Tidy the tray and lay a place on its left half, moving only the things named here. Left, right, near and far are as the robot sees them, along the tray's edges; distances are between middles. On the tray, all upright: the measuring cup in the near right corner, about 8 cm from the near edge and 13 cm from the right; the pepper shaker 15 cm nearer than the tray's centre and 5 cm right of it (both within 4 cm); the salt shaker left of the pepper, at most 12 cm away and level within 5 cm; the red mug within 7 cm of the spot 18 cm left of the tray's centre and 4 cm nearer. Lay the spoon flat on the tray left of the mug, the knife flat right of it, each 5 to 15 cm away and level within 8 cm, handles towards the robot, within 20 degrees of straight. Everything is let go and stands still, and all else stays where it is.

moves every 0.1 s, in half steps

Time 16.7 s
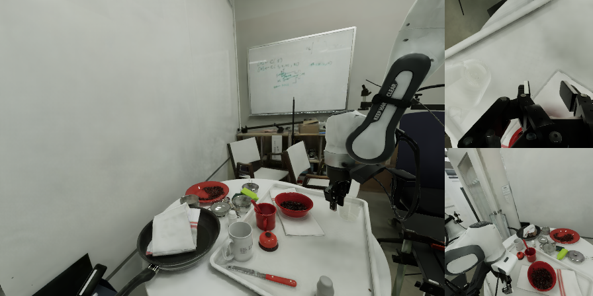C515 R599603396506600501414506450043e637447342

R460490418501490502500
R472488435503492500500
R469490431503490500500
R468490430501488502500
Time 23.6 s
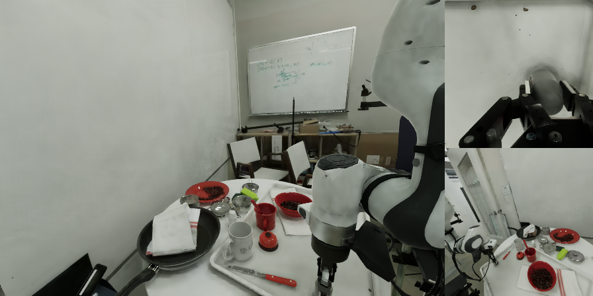C515 R557620337501600501444501417037e610458330

R512448499
R514464500
R516474499
R515480497
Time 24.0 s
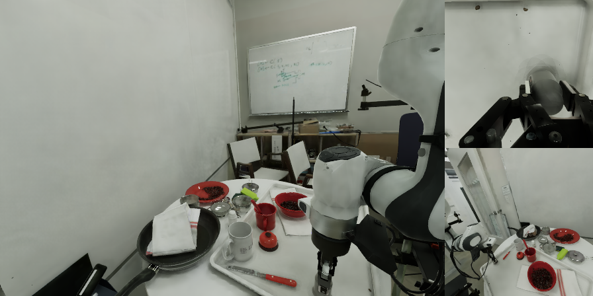C515 R558616338500600502444502417037e613455330

R514482495
R510482498
R507486500
R503492500
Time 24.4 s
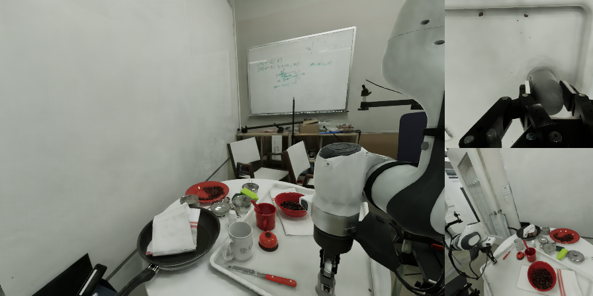C515 R559614337502600501443502418037e615454330

hold
hold
hold
R498504501
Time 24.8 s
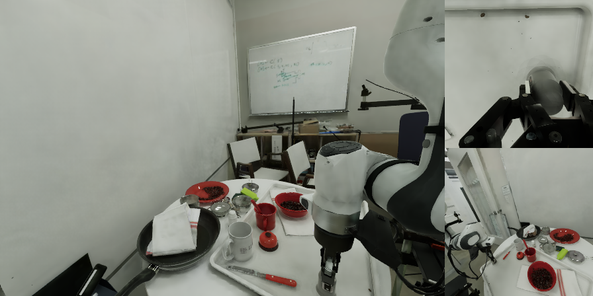C515 R559614337502600501444502417037e616453329

R498504501
R498504501
R497504500
R497504500
R497504500
R497504500
R497504500
R497504500
R497504500
R497504500
hold
R496502501
R496500501
R514500520
R535498539
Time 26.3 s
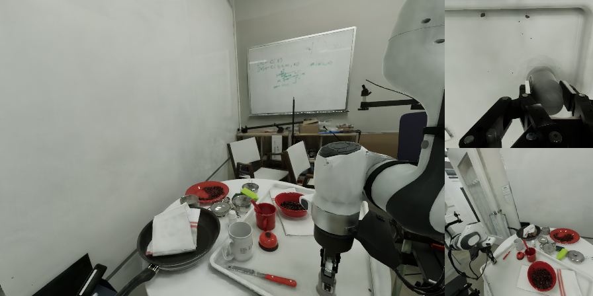C515 R560614338502600501444502417037e616454330

R554498560
R569496571
R577492576500500503490
R560488555
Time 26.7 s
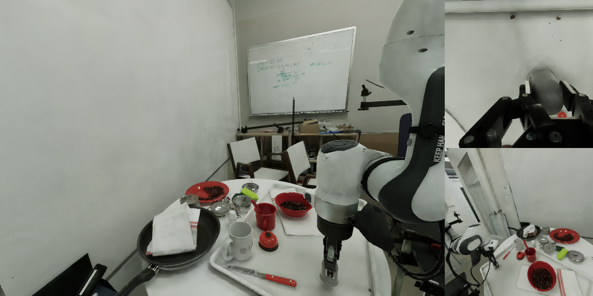C515 R568616348503600500443502418037e618454335

R561482553
R561478553
R568476560
R560478551
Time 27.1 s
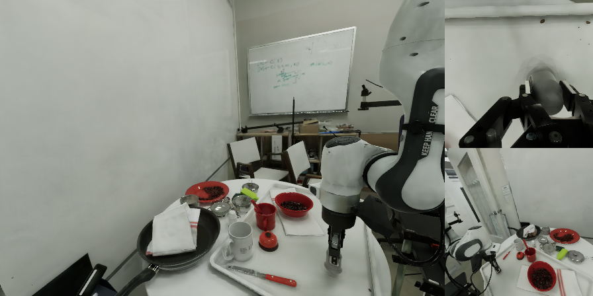C515 R576616357503600499443501418037e622453339

R564478553
R566478556
R572478562
R561480550502498503490
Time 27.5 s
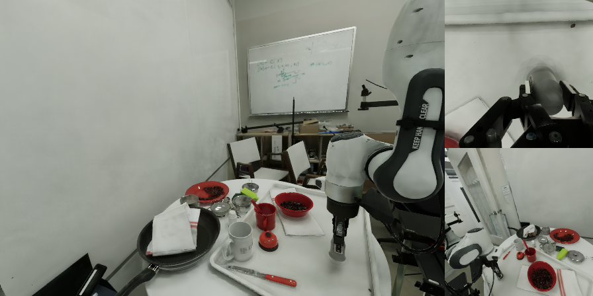C515 R584615366503600499442501418037e626452343

R564480553
R565482555
R568482560
R558484548
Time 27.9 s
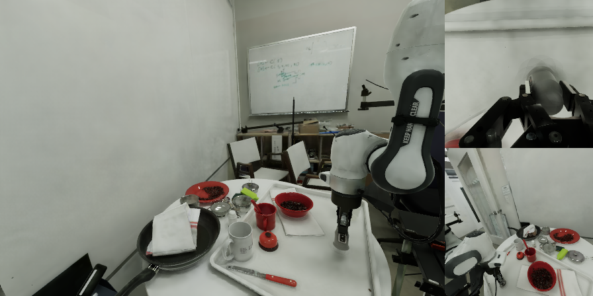C515 R593615375503600498442500419037e631451347

R559486549
R561490553
R565492555505498504490
R558494548
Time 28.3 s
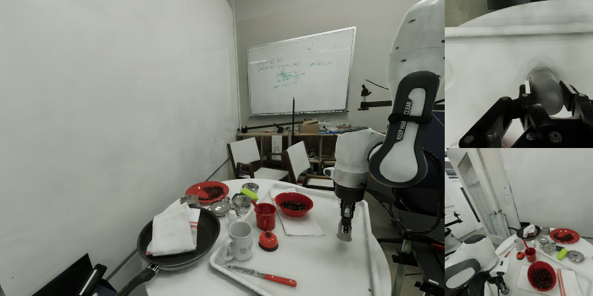C515 R601615384502600499442500419037e635452351

R549504539
R537510528
R529516521
R523518518
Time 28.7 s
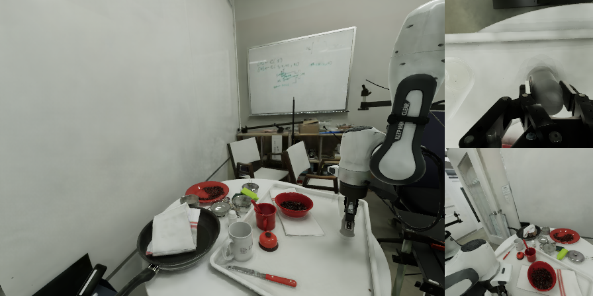C515 R607616388502600499441501419037e637452354

R517516517
R510518515
R505518511
R503520508
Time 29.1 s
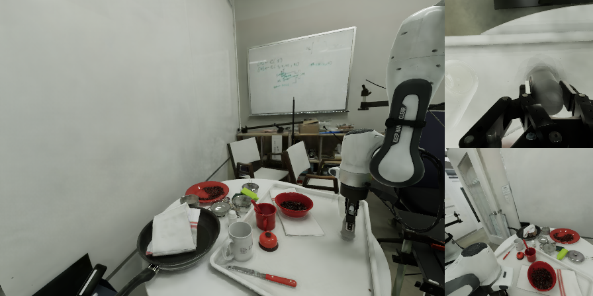C515 R608619389502600499441500419037e637454356

R501518504
R501516504
R501514504
R501510504
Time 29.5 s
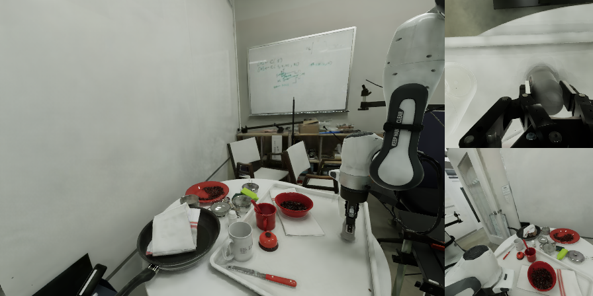C515 R608621390502600499441500419037e635456358

R500506503
R498502504501496502523
R498500504501496502523
R498500504501496502523
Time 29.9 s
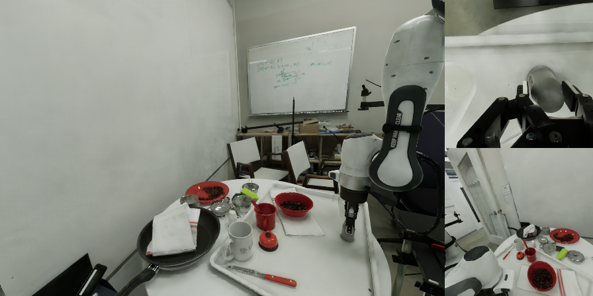C515 R608622390501600499442500419047e635457359

R500500503501498502517
R501500502501498502509
hold
hold
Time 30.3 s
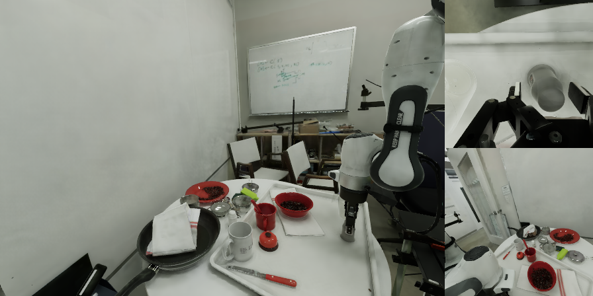C515 R608622390501600499443500418060e635457359

hold
hold
hold
R500476497
R500452497
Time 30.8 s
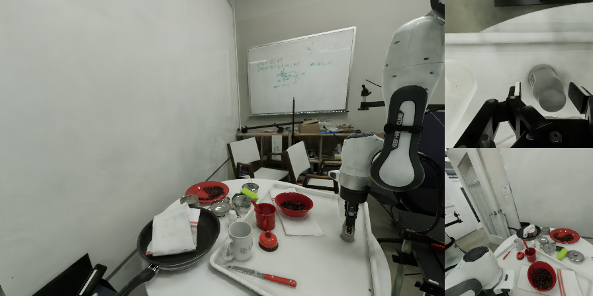C515 R608622391500600500443500418060e636456359

R486420490500498500500
R477390482500492497500
R458400468500488497494
R445422456502488496494
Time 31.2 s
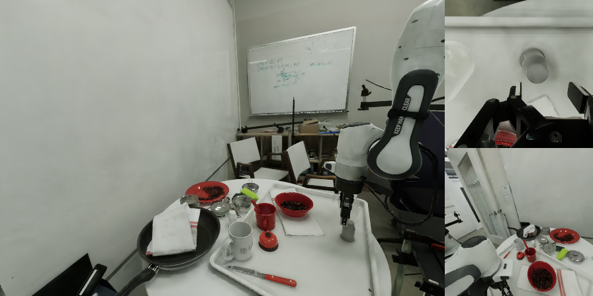C515 R601612390499600501446500416056e640451353

R437450444499488496500
R431474439498492494500
R425488438497494495500
R420492444497496495500
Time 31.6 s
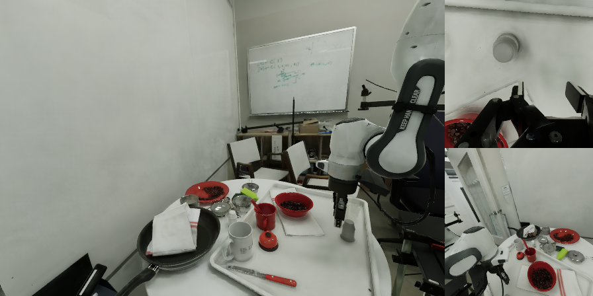C515 R590608382499600501451500413054e638448347

R416496449498496497500
R414502453
R414508453497498495500
R412514451498496494495
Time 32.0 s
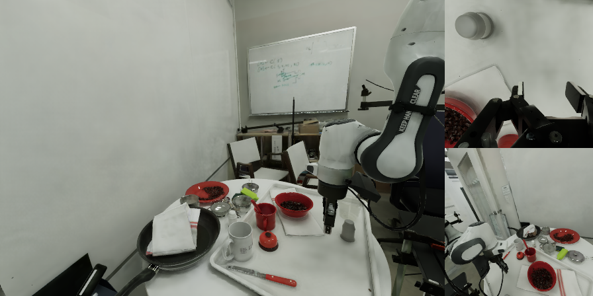C515 R578607375498600501454500411053e633449345

R411514452498494494495
R411516452498494494500
R413516456498494494500
R413516458498494494500
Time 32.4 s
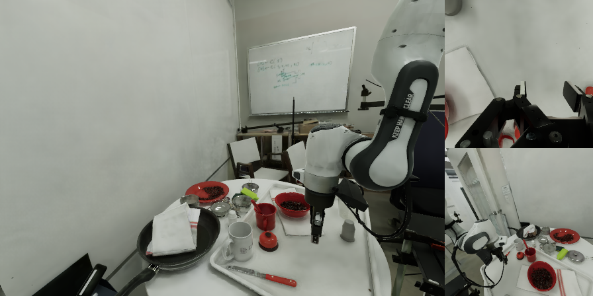C515 R564609368498600501457500410049e626452344

R413516458498492494500
R411516457500492493500
R410516455500492493500
R409516454500494493500
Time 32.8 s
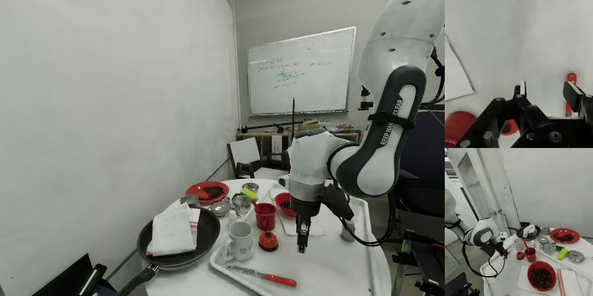C515 R551611362498600501461500408049e619456343

R415514455498494494494
R423514459498494494494
R434512465501494494500
R446510472501496494500
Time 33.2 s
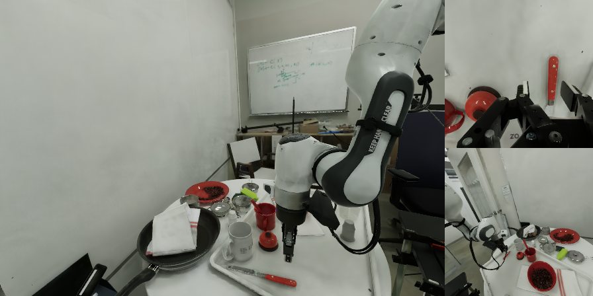C515 R540612357498600501465500406042e614460343

R457508476501498494500
R466506480500498493500
R473506482500498493500
R476504483501498494500
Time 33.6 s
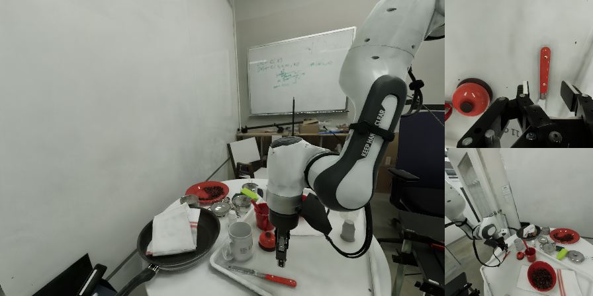C515 R535613355498600501466500406042e611462342

R477504482
R480502482
R480502482500498493500
R484500484500498493500
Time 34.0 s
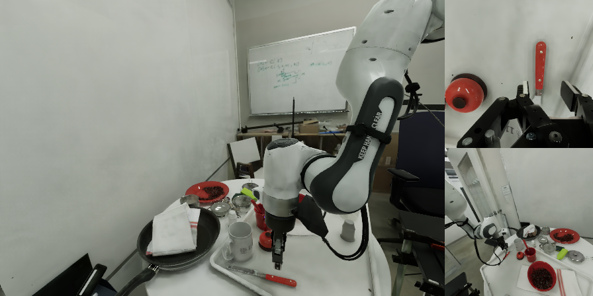C515 R532614353498600501467500406042e609463342

R488500486501500494500
R494500487
R496500488
R498500490
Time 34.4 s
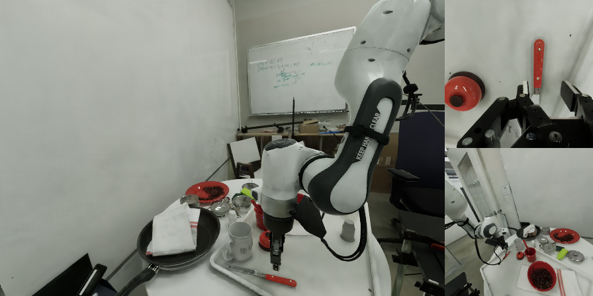C515 R532614353498600501467500406042e609464342

R498498490
R497498492
R498498494
hold
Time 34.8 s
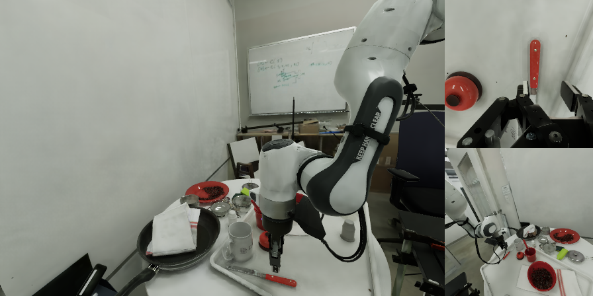C515 R531614351500600501467501406042e608464341

hold
R502502503
R502502503
hold
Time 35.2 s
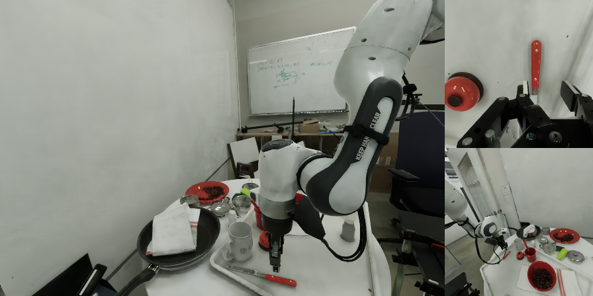C515 R531614352501600501467501406042e608464341

hold
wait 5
R499524506497498500500
R500550510497496500500
R499574508
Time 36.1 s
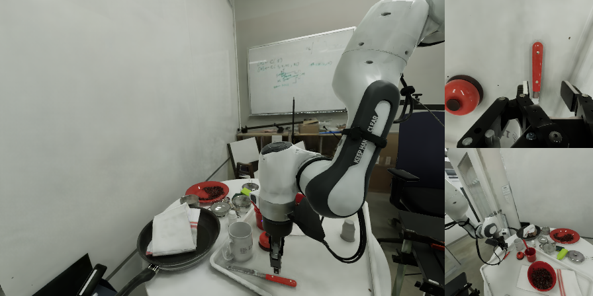C515 R532617352502600501466501406042e606466342

R496590508
R492580503500494503488
R490564502500494503488
R487538502500494503491
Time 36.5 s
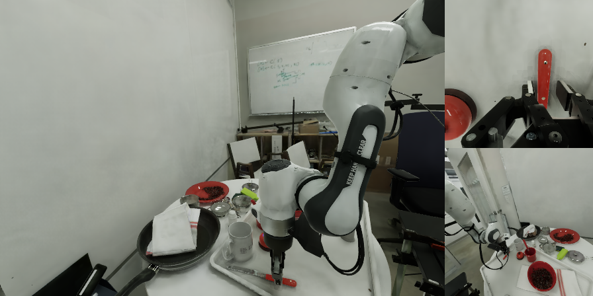C515 R533628352503600500467501406031e601473344

R485516503
R486504505501496504500
R491498504501496504500
R494498502501496504500
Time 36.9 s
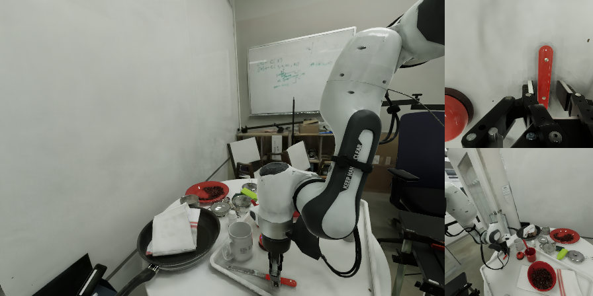C515 R532629353502600500467500406031e600475344

R497500502
hold
hold
R502502499500500500483
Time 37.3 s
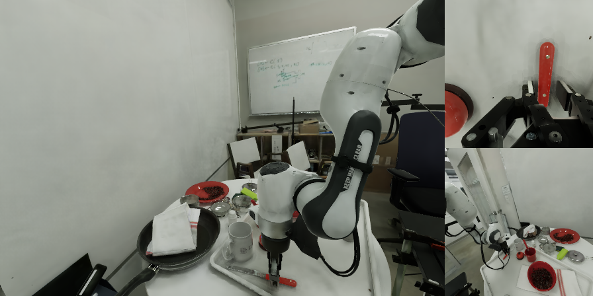C515 R531629353501600500468500405030e600475344

R503500498500500500483
R503500498500500500480
R503498498500500500489
R503498498500500500486
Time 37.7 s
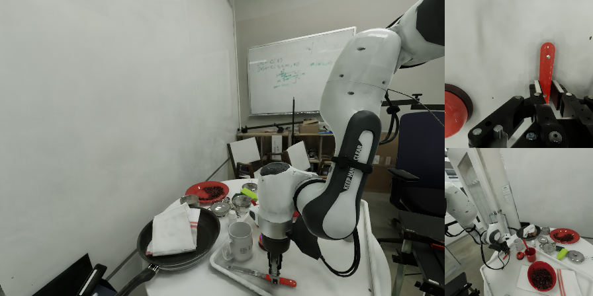C515 R531629353501600500469500405014e600475344

R503498498500500500486
R520492494500500500486
R537486487
R561484479
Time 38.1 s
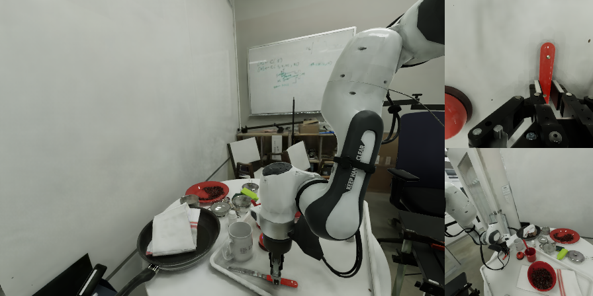C515 R532629352500600500469500405014e601474344

R576482476
R579482477
R563480483
R563460483
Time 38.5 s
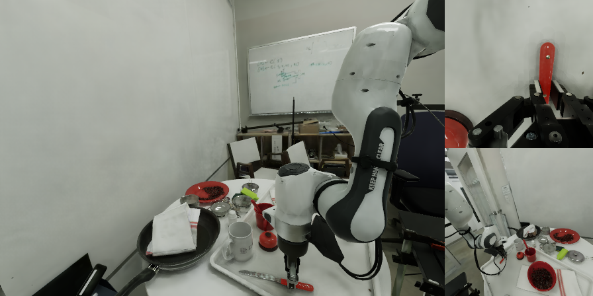C515 R542629349501600499470499404014e603470343

R564440480
R549442486
R533450492
R518464497503506500490
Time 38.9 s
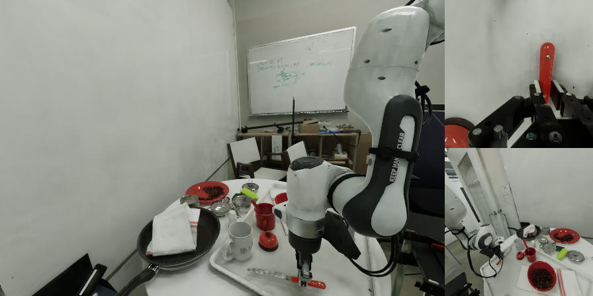C515 R548624347501600499471500404014e607465341

R509476499
R504484499
R502492499
hold
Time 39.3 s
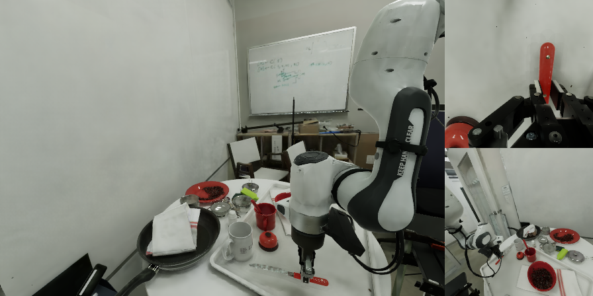C515 R549622347500600500468500405014e609462340

hold
hold
hold
hold
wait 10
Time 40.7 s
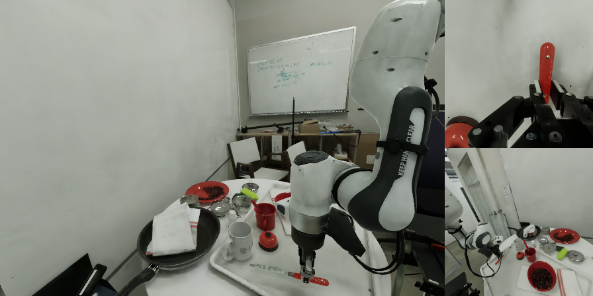C515 R549621347501600500468500405014e609462340

hold
hold
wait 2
R521492512500502500490
R542480525500506500490
